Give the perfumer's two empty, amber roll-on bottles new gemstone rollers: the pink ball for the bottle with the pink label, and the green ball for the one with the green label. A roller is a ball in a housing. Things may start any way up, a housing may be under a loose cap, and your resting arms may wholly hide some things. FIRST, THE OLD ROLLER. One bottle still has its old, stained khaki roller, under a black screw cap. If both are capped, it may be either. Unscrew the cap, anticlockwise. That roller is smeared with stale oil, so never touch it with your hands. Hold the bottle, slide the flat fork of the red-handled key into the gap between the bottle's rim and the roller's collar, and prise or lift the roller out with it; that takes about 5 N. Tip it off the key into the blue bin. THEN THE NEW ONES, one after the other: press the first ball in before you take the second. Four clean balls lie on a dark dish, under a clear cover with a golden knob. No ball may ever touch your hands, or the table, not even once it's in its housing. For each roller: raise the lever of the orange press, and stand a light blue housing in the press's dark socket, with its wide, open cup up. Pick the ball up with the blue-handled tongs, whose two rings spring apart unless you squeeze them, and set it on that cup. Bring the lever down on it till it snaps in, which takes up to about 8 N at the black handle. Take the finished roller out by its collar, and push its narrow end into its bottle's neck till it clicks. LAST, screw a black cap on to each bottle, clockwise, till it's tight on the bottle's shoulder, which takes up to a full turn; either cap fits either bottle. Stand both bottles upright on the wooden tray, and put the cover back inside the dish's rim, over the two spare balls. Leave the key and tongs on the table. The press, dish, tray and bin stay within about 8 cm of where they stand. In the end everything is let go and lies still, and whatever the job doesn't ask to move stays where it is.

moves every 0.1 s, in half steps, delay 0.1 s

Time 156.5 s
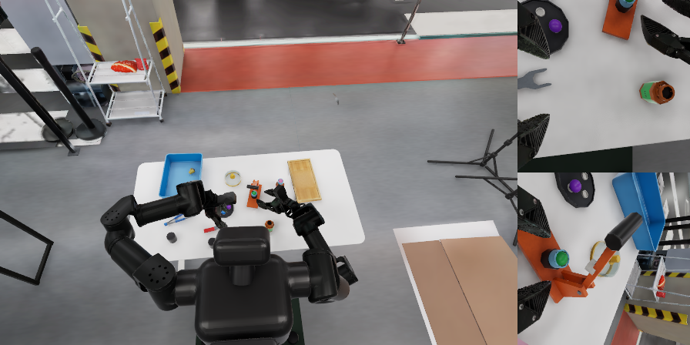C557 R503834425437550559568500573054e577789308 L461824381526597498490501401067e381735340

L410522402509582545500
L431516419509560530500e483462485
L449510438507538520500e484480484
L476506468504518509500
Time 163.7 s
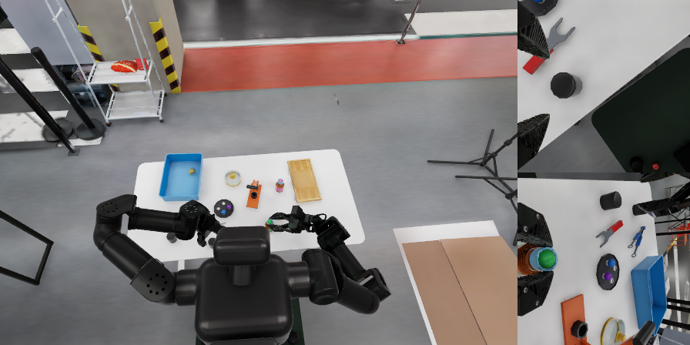C557 R514830386417550526529499596030e599776292 L446827364501600500446500416067e378725339

R500496503500500500490
hold
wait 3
R500500500500500500518
R500500500500500500518
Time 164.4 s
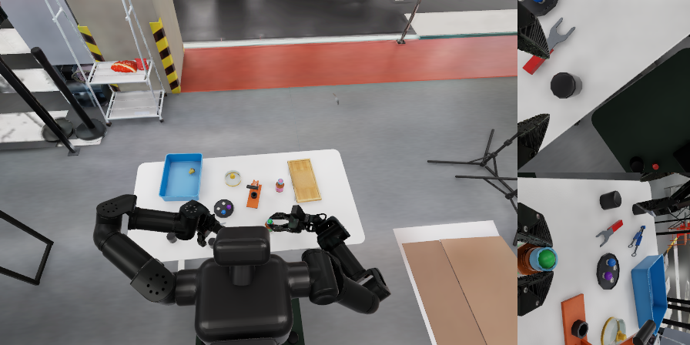C557 R514830386417550526529500596030e599776292 L446827364501600500446500416067e378725339

R500500500500500500516
R500498500500500500507
R517486496
R530474491
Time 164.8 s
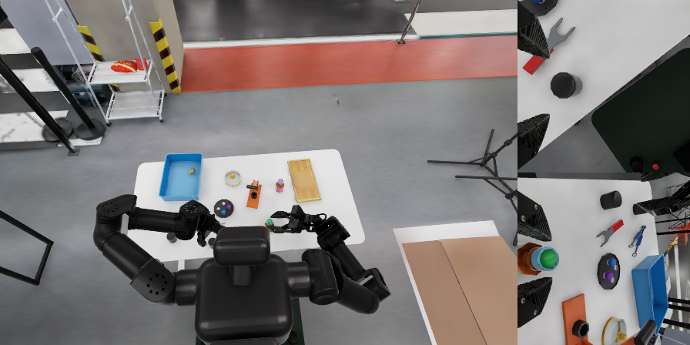C557 R514830386417550525529500596045e601774291 L446827364501600500446500416067e378725339

R549462486503502500524
R555454481502504503524
R537504484505514511519
R516556489507524517508
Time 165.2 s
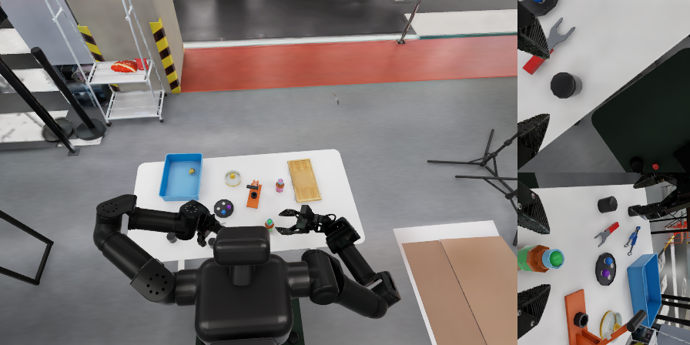C557 R523823385417546531533497594068e602771285 L446827364501600500446500416067e378725339

R503584481500524517500
R500576486499518516500
R500542493500508510500
R500518497
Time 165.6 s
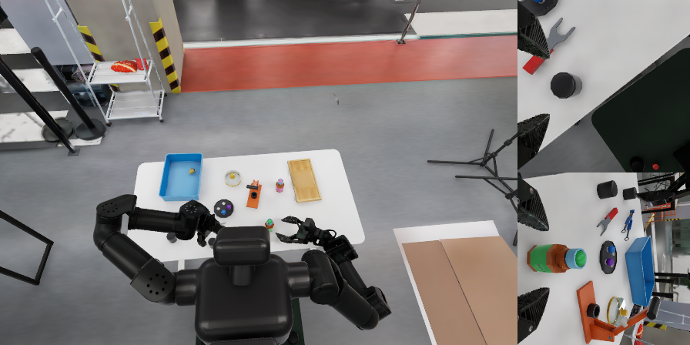C557 R523837381417537541545501589069e596776278 L446827364501600500446500416067e378725339

R501496504
hold
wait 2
R490512507
R479526512
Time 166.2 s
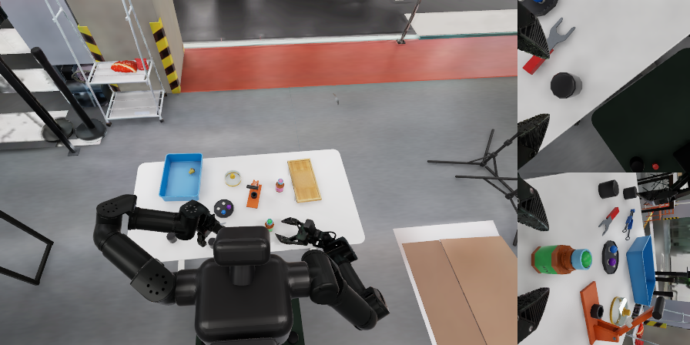C557 R523837383417537541545500589069e594778279 L446827364501600500446500416067e378725339

R461536517
R451538524
R453528523
R459520519
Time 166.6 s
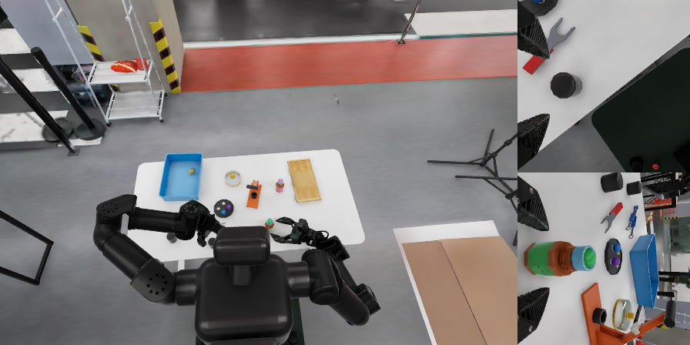C557 R515844386417537541545500589069e589783283 L446827364501600500446500416067e378725339

R478512510499500498460
R491506504499498498460
R498502501502500499460
R500502500502500499460
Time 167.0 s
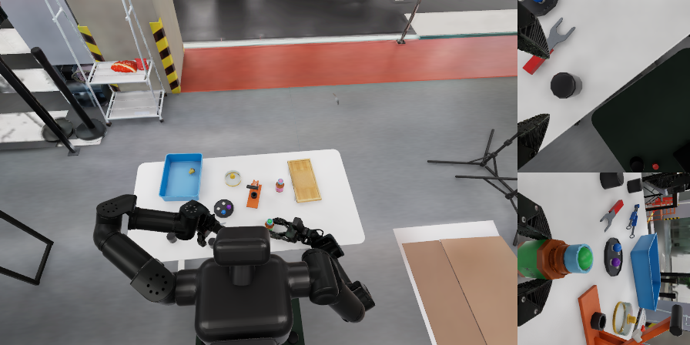C557 R512845388417537541544500590044e587785285 L446827364501600500446500416067e378725339

R502502499500500500460
R502502499500500500460
R500502500500500500460
hold
L500520500
L501540502
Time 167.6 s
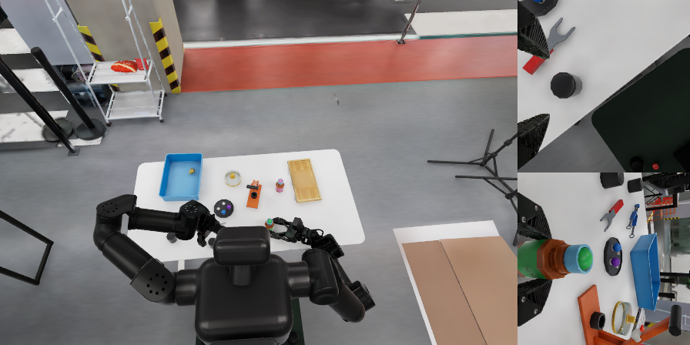C557 R512845388417537541544500590044e587785285 L446828365501600500446501416067e378726339

L499564496
L499576496
L499570491
L497558492
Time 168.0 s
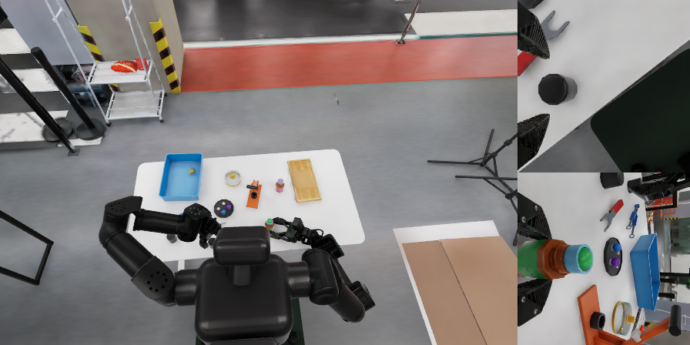C557 R512845388417537541544500590044e587785285 L447841365501600500446501416067e381731341

L498532494498500501460
L498514494498500501460
L500504497500500500460
L499504498500500500460
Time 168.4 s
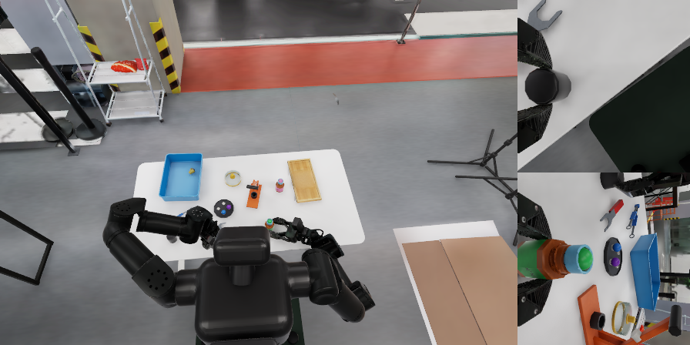C557 R512845388417537541544500590044e587785285 L447844365500600500446500416042e382733342

L499502498500500500460
L499502498500500500460
L499502498500500500460
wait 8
R502484499 L499484498
R502468499 L499464498
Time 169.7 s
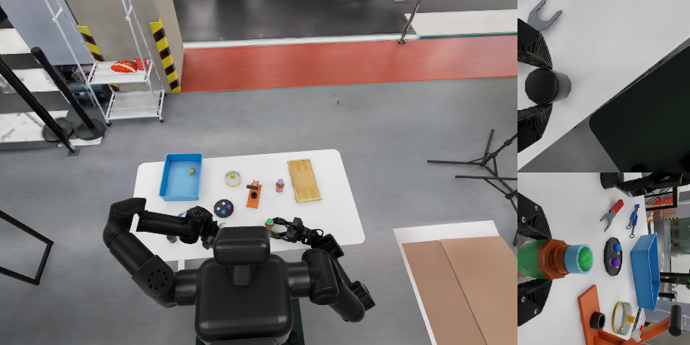C557 R512845388417538541545500590044e587784285 L446844364500600499446500416042e381733341

R490442514507508495490 L511432509503480493490
R478420535517514493490 L525410522505462487490
R477436523515506497490 L524436520506474488490
R489468505507500500490 L514476510503494493490
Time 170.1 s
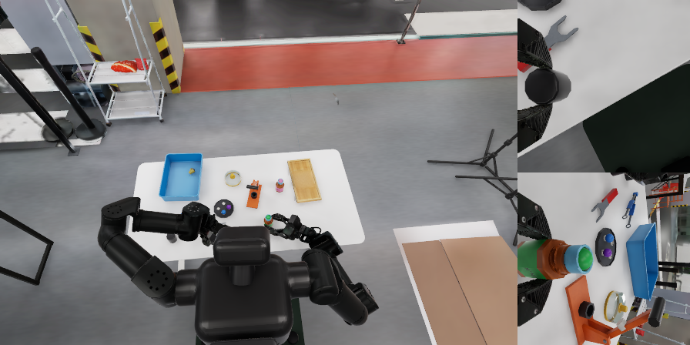C557 R510836392422539548550493586044e589783283 L449831367505600503461504408042e379731339

R498490501 L502498496
R498486501
R497486502
R497486502
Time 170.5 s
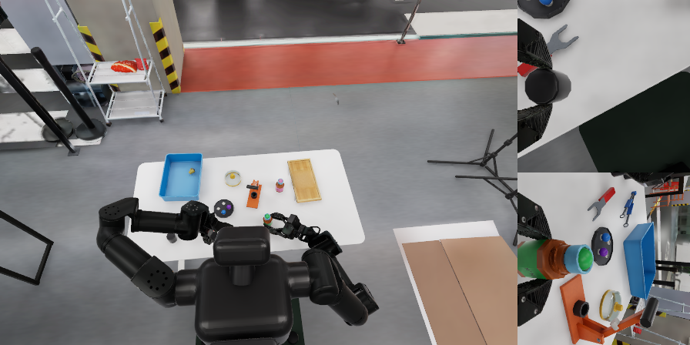C557 R510836392422539549550492586044e589783282 L449831367506600502461504408042e378731338

R498490501
R498492501
R500496500
hold
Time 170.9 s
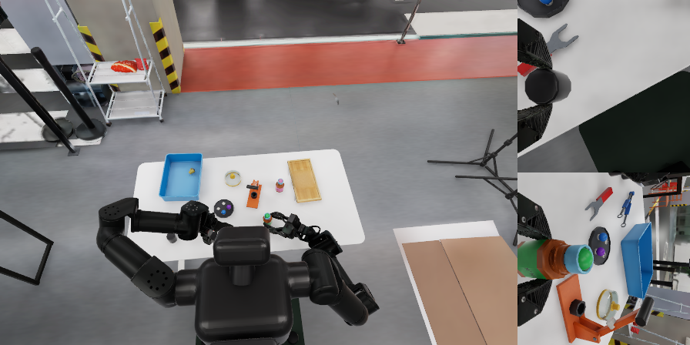C557 R510834392422538549550492586044e589783282 L449831367506600502461504408042e378730338

hold
hold
Le509474513
Le518448526
L496498508e526436531
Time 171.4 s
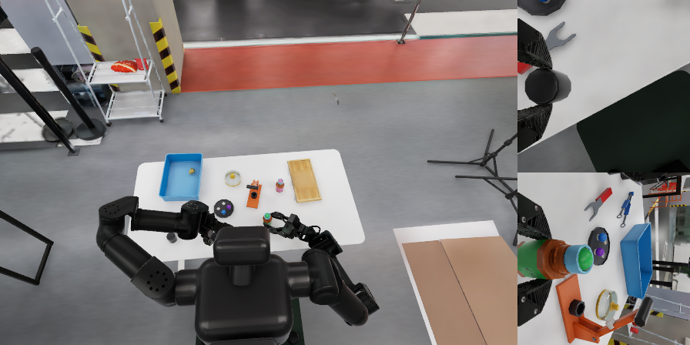C557 R510834392422538549550492586044e589783282 L450831366507600501461504408042e380727340

L495500506e531432530
L496500508e535428529
L492498510e542420529
L490496507e545416527
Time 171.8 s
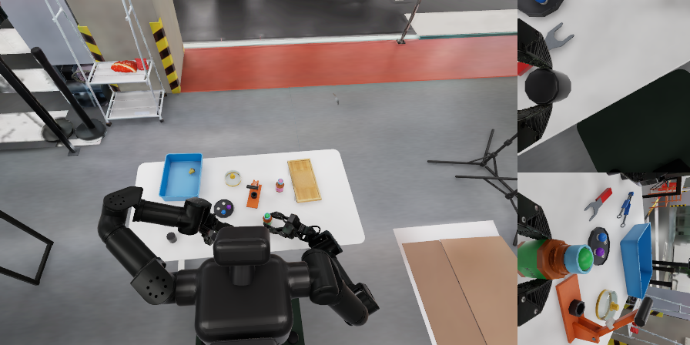C557 R510834392421538549550492586044e589783282 L450831366507600501459503409042e385716345

L490496507e552416525
L491498508e558418523
L491498508e557424519
L490496510504494502490
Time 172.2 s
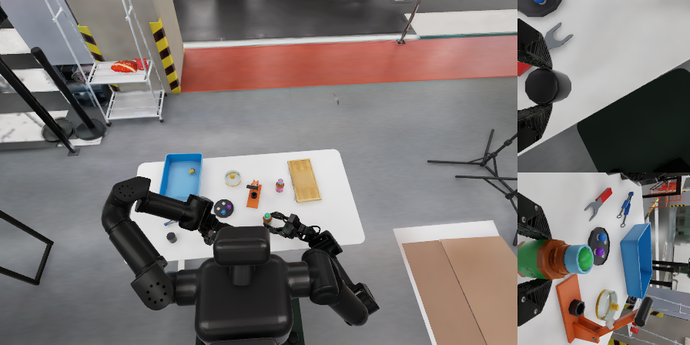C557 R510834392421538549550492586044e589783282 L450831366507600501459503409042e391706348

L493496507
hold
hold
hold
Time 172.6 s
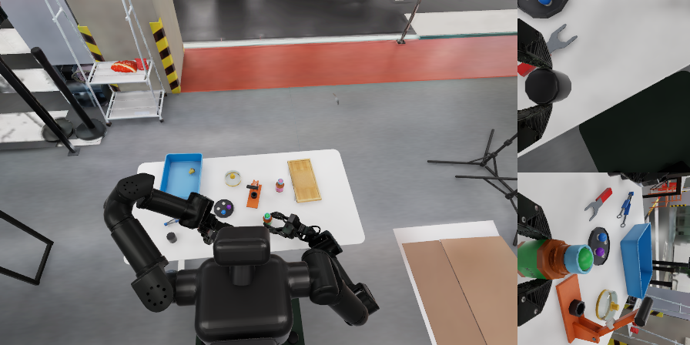C557 R510834392422538549550492586044e588783282 L449831367506600502461504408042e393703349

R482492527511514492490 L521476520501460484490
R466482553525528483490 L545452537501422470490
R443468552537538472490 L562440557499406460490
R439468549541548461490 L568442555494404456490
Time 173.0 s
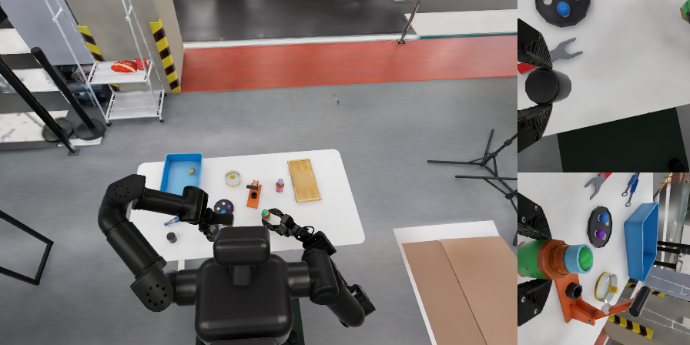C557 R508833402440540569563470572044e581787280 L456823372521597507506506400042e387706345

R435466526541552457490 L563448559487404453490
R438466512538554454490 L564452558481406452490
R451470493526540465490 L560458558473408451490
R462480480514526478490 L558462555469412448490
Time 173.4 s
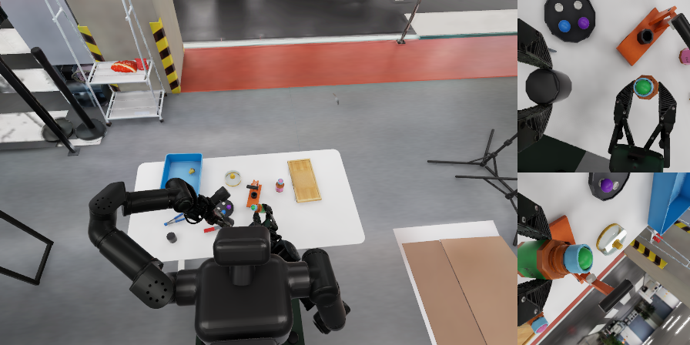C557 R500827406482531593567434535044e564793278 L470813382546587516565479427042e378714338

R486492488506514488490e484506516 L554470553463416447490
R487496495e513504525 L552476547458422446490
R496490505 L538488537464442459490
R496488505 L525498526473460472490
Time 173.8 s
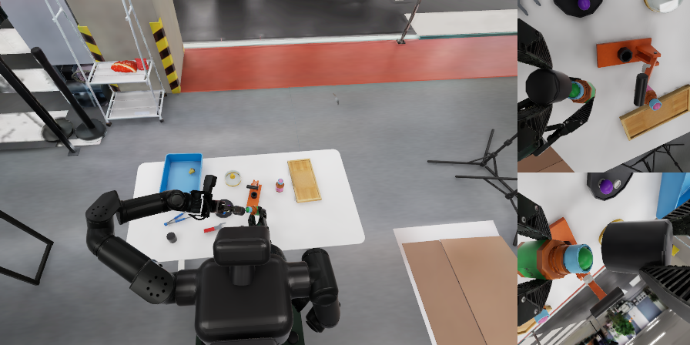C557 R498828404489530595565430530044e559794279 L480807392564573525577440478042e374722335

R500490503 L515500511486482488490
R500490503e510500510 L504502502496494498490
R500492503e510500510
R500494503
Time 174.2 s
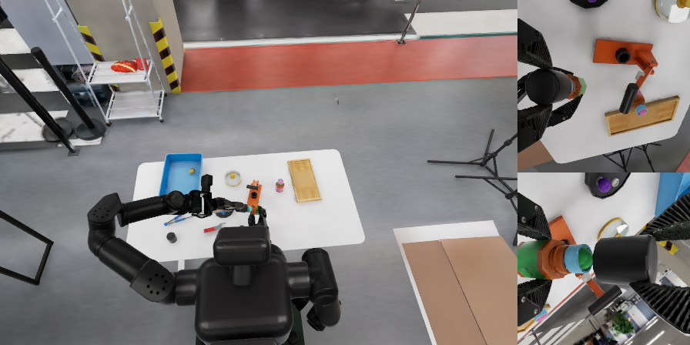C557 R498827404489529595565430529044e560794280 L482807393566570526575435487042e374724334

R500498500
hold
hold
hold
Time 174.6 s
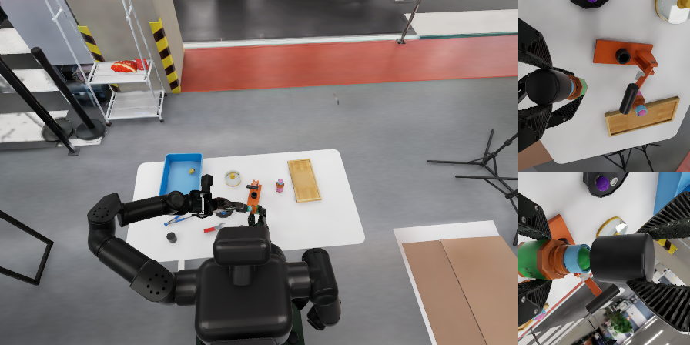C557 R498826404489529595565430529044e560794281 L482807393566571526575435488042e375724335

L509510503496502498490
L517518507494502495490
L514520510485488493490
L509516506475476493490
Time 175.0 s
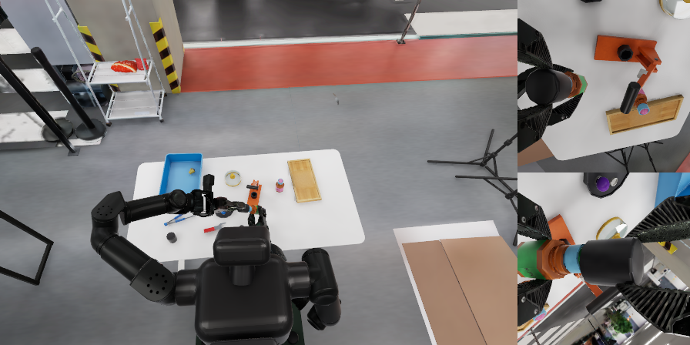C557 R498827404489529595565430529044e560794281 L484809394568570524573432494042e376726337

L511514505473472489490
L512512506473472489490
L509516503472472491490
L511512505473470489490
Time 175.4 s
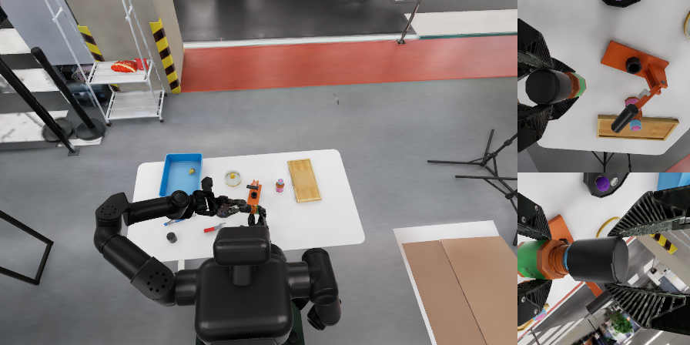C557 R498827404489529595565430529044e560794281 L487811395568570524566428523042e377729338

L509514506474470491490
L511512502474474491490
L516514506480480492490e505538497
L517518507487486495490e508546497
